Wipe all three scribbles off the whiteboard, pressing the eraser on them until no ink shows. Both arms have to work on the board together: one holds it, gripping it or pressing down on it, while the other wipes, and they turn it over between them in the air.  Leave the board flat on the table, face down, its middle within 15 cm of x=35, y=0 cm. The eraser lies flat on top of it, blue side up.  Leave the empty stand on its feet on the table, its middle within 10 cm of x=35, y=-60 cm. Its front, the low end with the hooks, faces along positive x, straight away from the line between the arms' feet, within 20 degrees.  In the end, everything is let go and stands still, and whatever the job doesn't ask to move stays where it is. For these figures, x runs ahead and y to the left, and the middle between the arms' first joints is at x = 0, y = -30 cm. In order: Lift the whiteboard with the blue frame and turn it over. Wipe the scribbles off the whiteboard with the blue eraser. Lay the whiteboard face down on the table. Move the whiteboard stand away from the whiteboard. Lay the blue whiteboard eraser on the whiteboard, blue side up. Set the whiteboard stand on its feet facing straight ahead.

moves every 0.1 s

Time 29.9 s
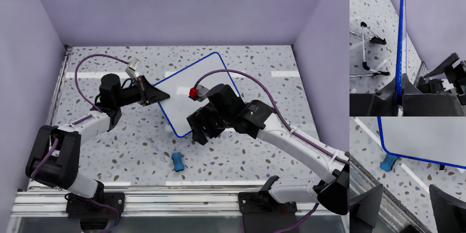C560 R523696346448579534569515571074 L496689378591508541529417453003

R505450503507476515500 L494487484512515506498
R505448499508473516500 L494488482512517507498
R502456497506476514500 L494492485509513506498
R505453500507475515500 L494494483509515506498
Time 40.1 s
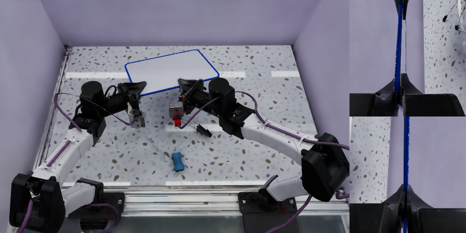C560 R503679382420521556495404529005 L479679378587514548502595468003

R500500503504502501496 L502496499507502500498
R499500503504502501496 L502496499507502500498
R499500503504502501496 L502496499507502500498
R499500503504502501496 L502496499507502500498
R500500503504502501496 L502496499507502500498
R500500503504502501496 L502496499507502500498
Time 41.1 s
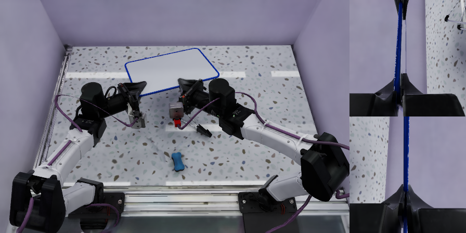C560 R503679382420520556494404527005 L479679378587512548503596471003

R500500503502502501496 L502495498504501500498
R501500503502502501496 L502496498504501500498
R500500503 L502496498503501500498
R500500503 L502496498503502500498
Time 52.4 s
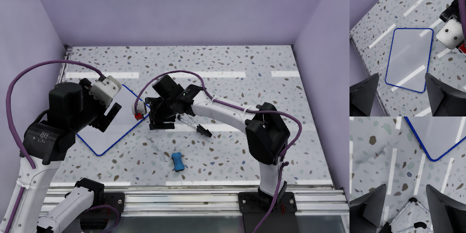C560 R486717368443581512482474595065 L448668354528554579579534449073

R546481526501518498500 L509515492496481497500
R542482523502516498500 L507516493496482497500
R544482524501517497500 L511520492495481497500
R546484524501518496500 L512523492495478497500
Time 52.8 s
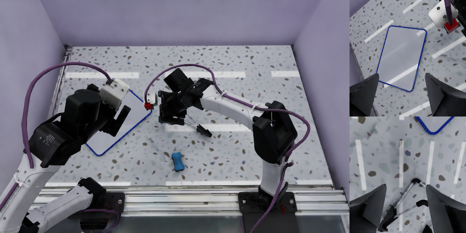C560 R497717371449585514497482598065 L455670351524555580585529455073

R542484522502516497500 L511523494495479498500
R543484523502516497500 L516529493495479498505
R543484523502515497500 L514531494496477497505
R544484522502515496500 L518534492496476496500
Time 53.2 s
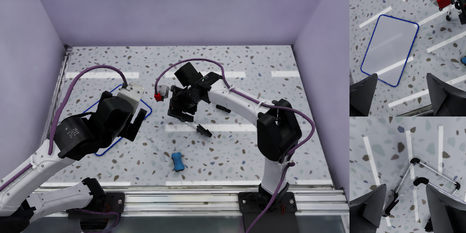C560 R509718375456589515511489599065 L464678348516562577590523463077

R545486523502516496500 L521534491497477495500
R545486524502516496500 L520535493497477495500
R544485525503516496500 L519536493498477496500
R544486527503515495500 L519536493498477496500
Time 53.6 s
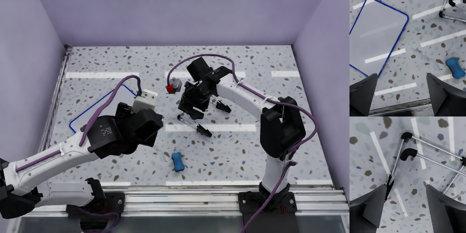C560 R521720378463592514527496596065 L474688345507567574596516477077

R543487528503515495500 L520535492499478496500
R542489529502515495500 L521535493499479496500
R531491525504510496500 L511523496501484497500
R532496524502510495500 L512522496502485497500
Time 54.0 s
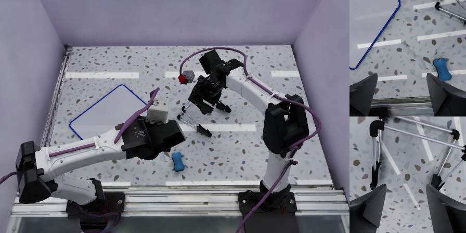C560 R531718383468594515540499591065 L482699343499571570599511491077

R535500523501510494500 L514521496502485497500
R540501526500513493500 L521527494501484497500
R535499524502510494500 L514520496502487499500
R536498523502510493500 L516517496502487497505
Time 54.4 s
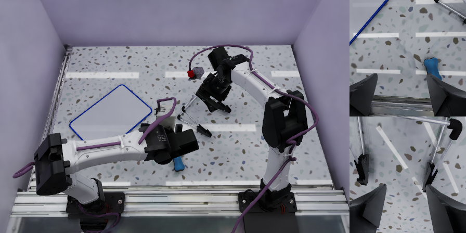C560 R540721386473596512551503586065 L489708340492574567600508503078

R536498523501510493500 L518516495502487496505
R539499525501511493500 L523520494501486496500
R536499524501510493500 L517520494500489498500
R527498517503506494500 L512518494500490498500
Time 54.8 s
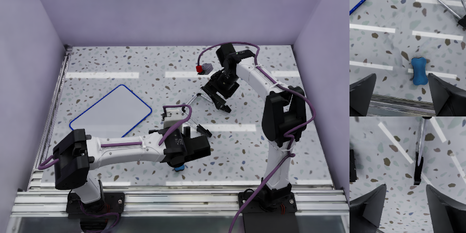C560 R548722390478597510561506579065 L496715339487575565599504514081

R515494512505502495500 L510512494500491498500
R510492511506499496500 L511510495500493498500
R509492512506499496500 L510511494500494500500
R508492512507499497500 L505510494500495501500
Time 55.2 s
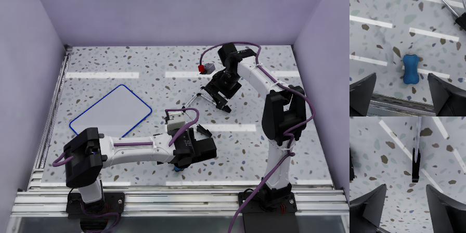C560 R549722390479597509562506578065 L500719338486577562598500522081

R508492513507498497500 L504507495501496501500
R508493513507498497500 L502506496501497501500
R508493513507498497500 L501505496501497502500
R507493513507498497500 L501505496501497502500
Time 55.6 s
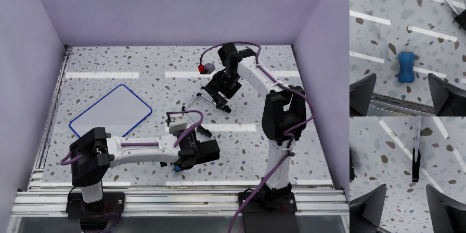C560 R549722390479597509562506578065 L503721337485578561597498526081

R507493513507498497500 L502505496501498502500
R507493513507498497500 L499504497501499503500
R507493513507498497500 L497502498502500503500
R507493513507498497500 L496500498502500504500
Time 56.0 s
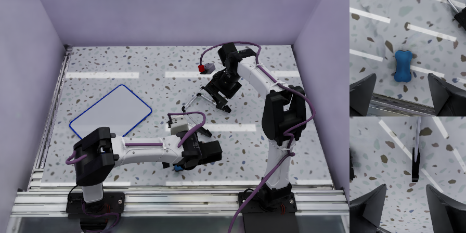C560 R549722390480597509562506578065 L504722337484578560596498528081

R506493512507498497500 L495499499502500504500
R504493511506498498500 L495499499502501504500
R503494509505498499500 L495499498502501504500
R502494508505499500500 L494499498502501504500
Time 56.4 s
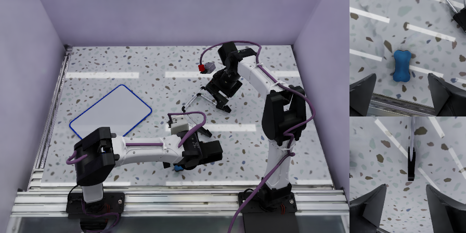C560 R550722391482598511562503579065 L504722337485579560596497528081

R501495507504499500500 L494499498502501504500
R501496507504499500500 L494499499502501504500
R501496507504499500500 L494499499502501504500
R501496507504499500500 L494499498502501504500
R501496507504499500500 L494499498502501504500
R501496506504499500500 L494499499502501504500
R501496506504499500500 L494499499502501504500
R501496504503500500500 L494499499502501504500
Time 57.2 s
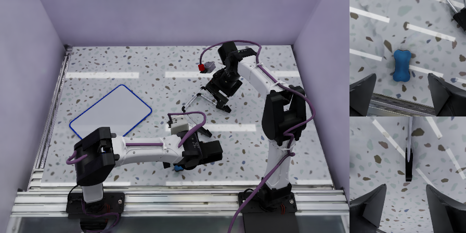C560 R550722392482598513561501579065 L504722337485579560596497528081

R500496503 L494499499502501504500
R500496502 L494499499502501505500
R500496502 L494499499502501504500
R500496502 L494499500502501504500
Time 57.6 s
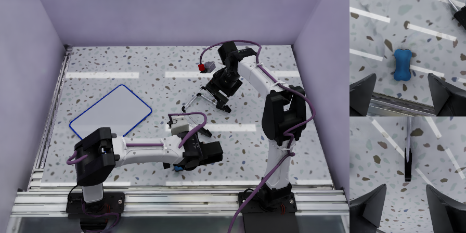C560 R550722393482598513561501579065 L504722336484579560596498528081

R500496502 L495499501503501503500
R500496502 L495499501503500503500
R500496502 L495499501502500503500
R500496501 L494499502503500503500
R500496501 L494499502502501503500
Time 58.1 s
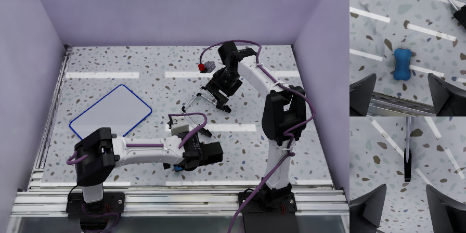C560 R550722393482598513561500579065 L504722336485579560596498528081

R500496501 L494499502502501504500
R498508504 L494499502502501504500
R496520506 L494499502503500503500
R495534507 L494499502503500503500
R494548504499501500500 L494499502502500503500
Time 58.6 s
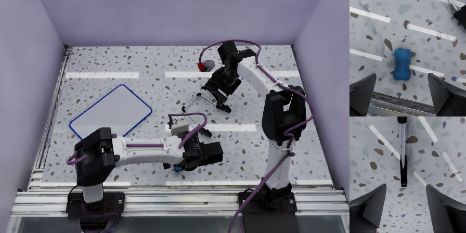C560 R549724395481597517561498579065 L504722336485579560596498528081

R496554501497501500500 L494499502502501504500
R496555500497501500500 L494499502502501504500
R497539499497501500460 L494499502502501504500
R497525499498501500460 L494499502503500503500
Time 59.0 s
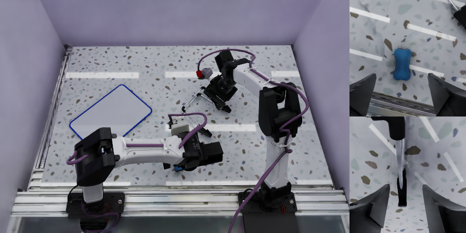C560 R549735396481597516561498579040 L504722336485579560596498528081

R497515498498501500460 L494499502502500503500
R498513496498501500473 L495499502502500503500
R499513494497501500478 L495499502502501503500
R499513493497501499488 L495499502503501503500
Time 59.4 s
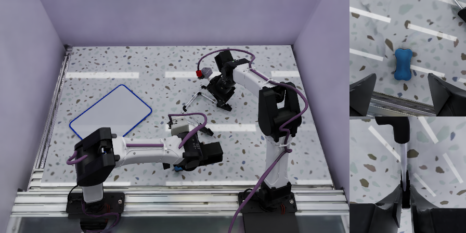C560 R549736397481597517561498579013 L504722336484579560596498528081

R499513493497501499488 L496499502503501503500
R499514493497501499488 L496499502503500503500
R499503493497501499490 L496499502503500503500
R499492493497501499490 L495499503503500503500
R502478491497496499490 L496498503503500502500
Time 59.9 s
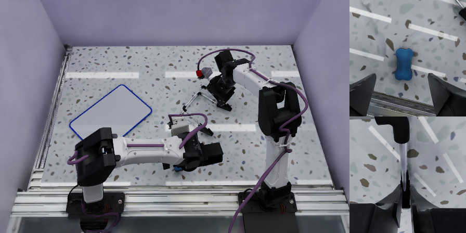C560 R549735397481597517561498579013 L504723336484579560596499528081

R506466490497491499490 L496498503503500502500
R511469487497483499490 L496498503503501502500
R515475483497478500490 L496498503503500502500
R516483480497474501490 L496498503503500502500
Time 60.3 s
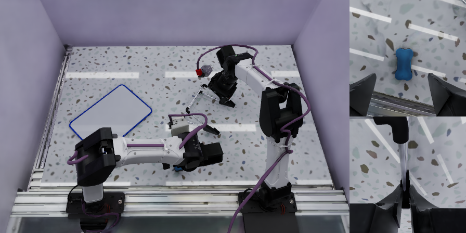C560 R551729397481597514550497587013 L504723336484579560596499528081

R517487480497472502490 L496498503503500502500
R513492480497471502490 L496498503503500502500
R510496479496470502490 L497498503503501502500
R507499478495470502490 L497498503502501502500
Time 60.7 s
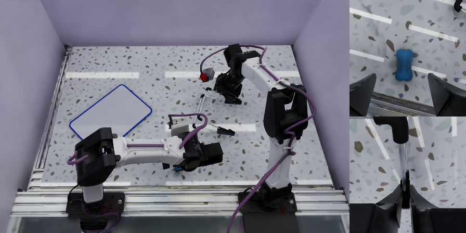C560 R556726396479597510527496596013 L504722336483578560596499528081

R506501479495470502490 L497499502
R506502479494470502490 L498506502501502501500
R506502479494470502490 L499514502501504501500
R506503478494470502490 L500523502501505501500
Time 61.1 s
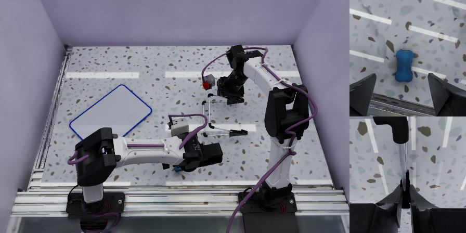C560 R558726395478597504499496600013 L503724336483578561596500527081

R505504479494470502490 L500531502501506502500
R505505479494471502490 L502531503501506501500
R505506478493471502490 L503530503501505501500
R504514478492474502490 L503526503501504500500
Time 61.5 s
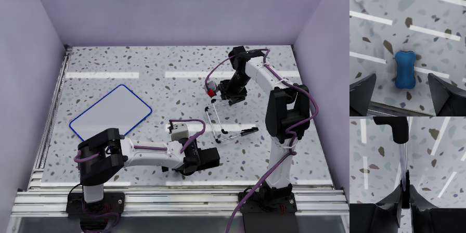C560 R560727394478598499473495596013 L503732336484578561597501524081

R504521478492478501490 L502522503501503500500
R503525478492482501490 L501518502
R502527479491488501490 L500516502
R501525484492493502490 L499513502
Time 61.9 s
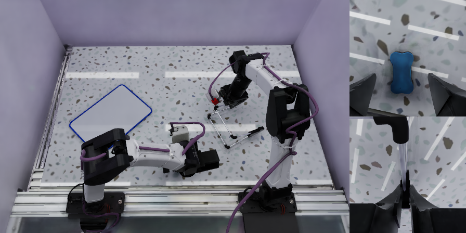C560 R561730392479598494457496590013 L504736336486578561597499523081

R500523487493497502490 L497512502
R501525486493499501490 L497511502
R500525484492500501490 L496511501
R500524484492500501490 L496511501
